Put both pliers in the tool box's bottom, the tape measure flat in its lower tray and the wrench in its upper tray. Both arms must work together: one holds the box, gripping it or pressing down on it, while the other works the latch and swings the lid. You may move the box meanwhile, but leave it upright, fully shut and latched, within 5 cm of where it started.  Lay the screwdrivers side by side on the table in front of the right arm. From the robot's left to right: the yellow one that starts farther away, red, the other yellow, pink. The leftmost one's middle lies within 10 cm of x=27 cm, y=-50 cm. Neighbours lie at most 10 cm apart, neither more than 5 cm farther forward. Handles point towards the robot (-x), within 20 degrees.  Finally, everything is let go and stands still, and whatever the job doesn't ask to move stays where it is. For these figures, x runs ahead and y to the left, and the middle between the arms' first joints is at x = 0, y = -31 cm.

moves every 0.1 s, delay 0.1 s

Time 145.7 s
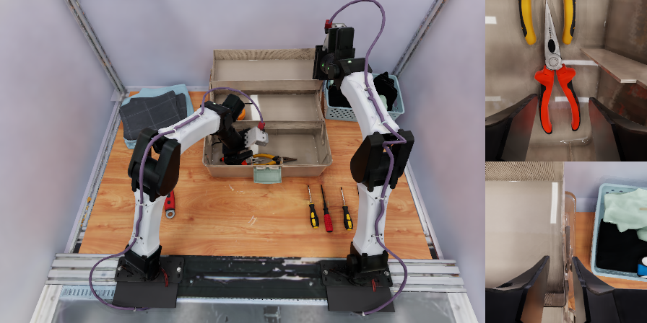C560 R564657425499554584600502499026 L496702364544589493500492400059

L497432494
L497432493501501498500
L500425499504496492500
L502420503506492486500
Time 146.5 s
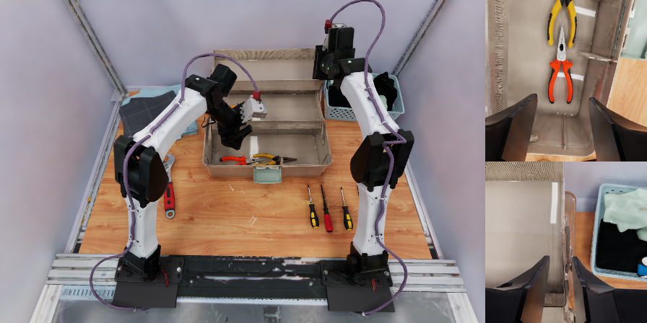C560 R564657425499554584600502499026 L496673363559581505519492402059

L522466486490465461505
L526469490490465460505
L526467495492464460506
L526462498494464459500
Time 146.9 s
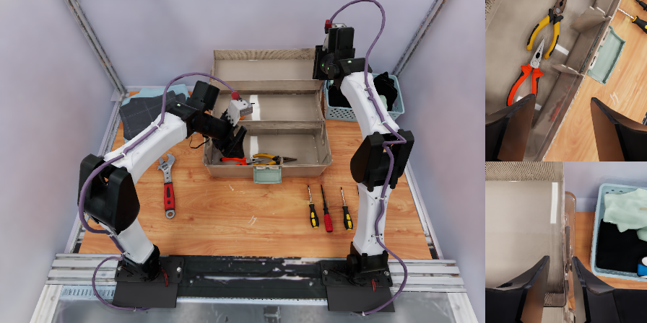C560 R564657425499554584600502499026 L498674354574565519548469418064

L525456501495461457500
L523453504496458456500
L521456501495455455505
L518459499495453453505
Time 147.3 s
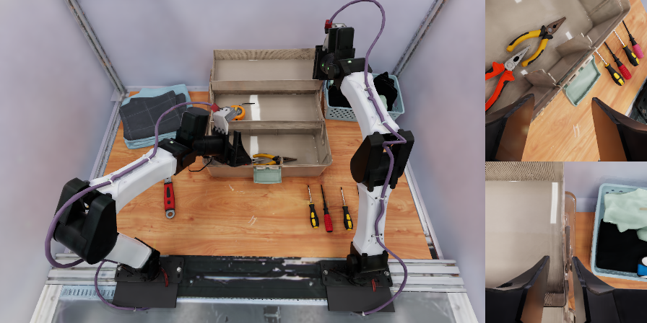C560 R564657425499554584600502499026 L502674349578546542562444445066

L515463495494453453506
L512464494494453452500
L509463496494453453500
L505463497494453453500
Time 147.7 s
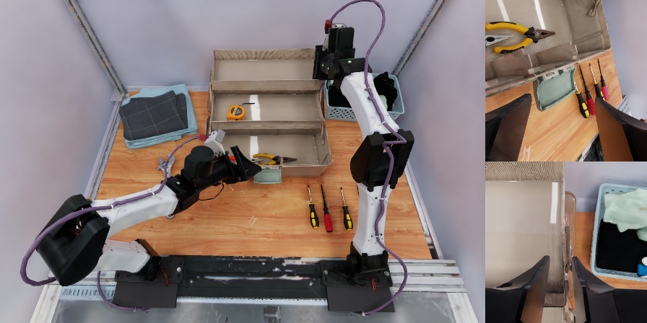C560 R564657425499554584600502499026 L508678339569531566557421477072

L502466497494454455505
L500474496492454456505
L504486492491459460505
L507493488491463463500
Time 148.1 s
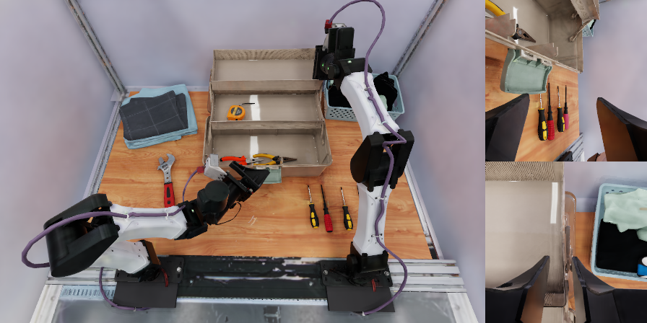C560 R564657425499554584600502499026 L514676332550519585534406501077

L513495490494471468500
L519491493496476470500
L520494502499482476500
L518503507500486482500
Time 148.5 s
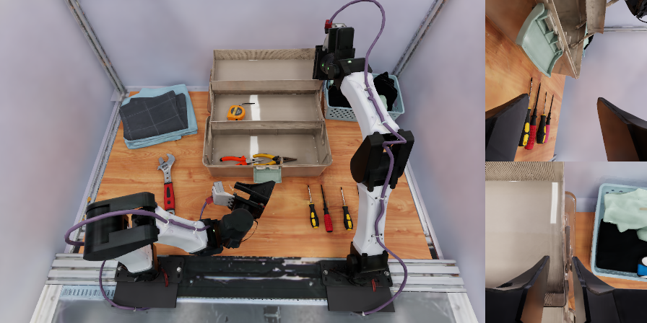C560 R564657425499554584600502499026 L521683326536517592515402512078

L511515512501489490500
L509521515501490495500
L507508522502490494500
L506494529502488493500
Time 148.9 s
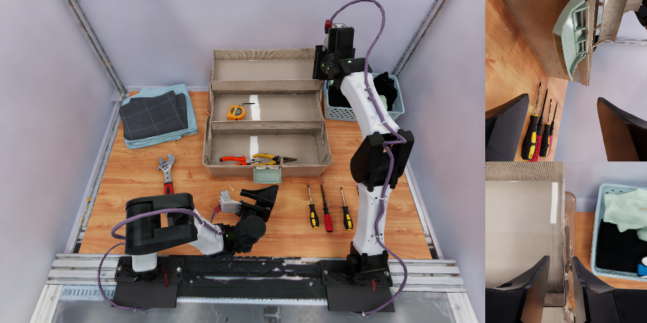C560 R564657425499554584600502499026 L523695328530519594515402515078

L504484535503487491500
L503483537503487491500
L501492531503489495500
L500497526502490497500
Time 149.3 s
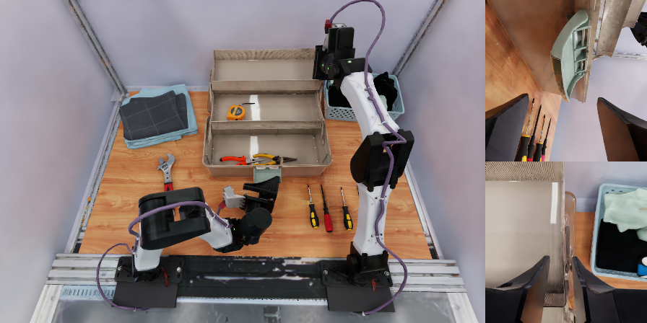C560 R564657425499554584600502499026 L524693337522517596509402515078

L501494517502493497500
L502490512502494496500
L501489508502495496500
L501490507502496496500
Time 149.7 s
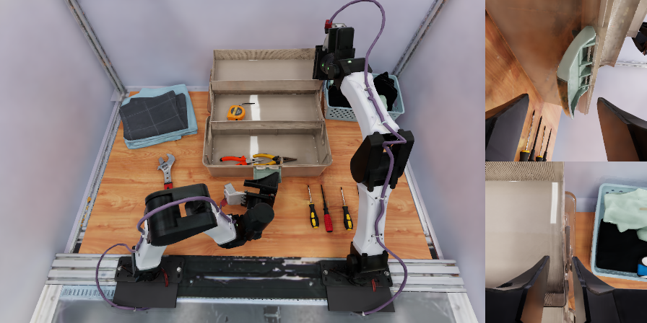C560 R564657425499554584600502499026 L524694340519516597509402515078

L501490507502496497500
L501490507502496497500
R500501500500499500474 L501491506502496497460
R500500500500499500474 L500495505501497498460
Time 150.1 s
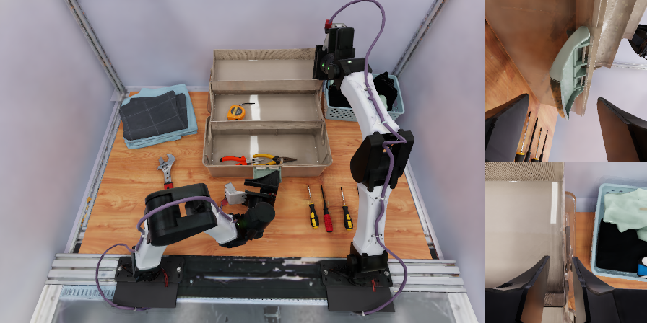C560 R564657425499554584600502499017 L524692341517515597506401514068

R500501500500499500483 L499499502501498499460
R496501500 L499500501500499500460
R496501500 L500500500500500500464
R497501500 L501499500500501499482
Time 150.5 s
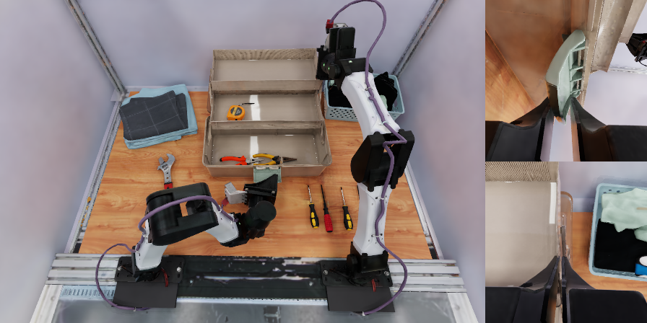C560 R565657425500554584600502499003 L524692342515514598503401514009

R497501500 L501500499500501502492
R497501500 L501500499500502503492
R497501500 L501501499500501503492
R497501500 L501501499500501503492
R497501500 L501501499500501503492
R497501500 L501500500500501503492
R497501500 L501500499500501503492
R497501500 L501500499500501503492
R498500500 L501501499500501503492
R498501500
R498501500
R498500500
R498501500
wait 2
R498501499
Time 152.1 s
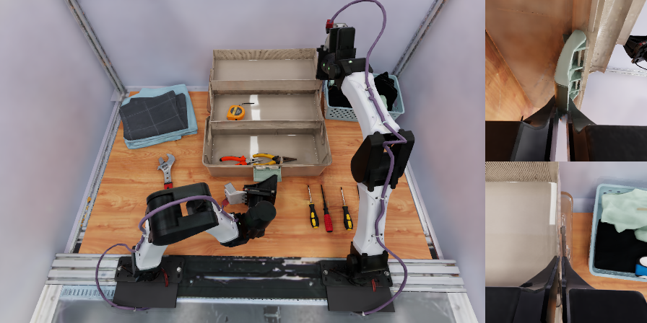C560 R565657426500554584600502499003 L524692342515514598503401514009

R493494496 L501500503
R487487492500500500498 L501500506
R488482484 L501500505
R489477477501500500498 L500500505
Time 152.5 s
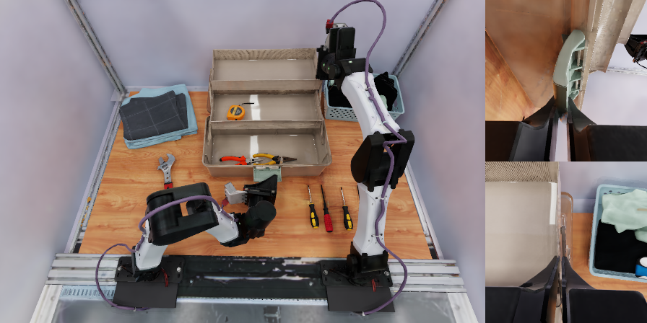C560 R565657426500554584600502499003 L524692342515514598504401513009

R490473466 L500500506
R491468455 L500499506
R491467445 L500499506
R491470442499501500498 L500499506
